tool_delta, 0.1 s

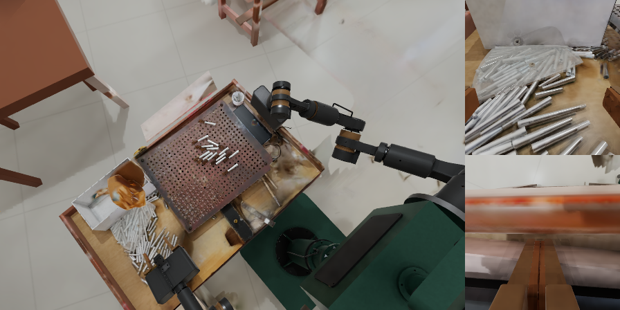R 116 982 416, -8 99 8, 64 12 -76, 0. L -249 940 -57, -62 36 70, 76 3 65, 72. Camera 1016, 0 96 26, 100 0 0

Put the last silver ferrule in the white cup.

R501500500500500500500 L502501500
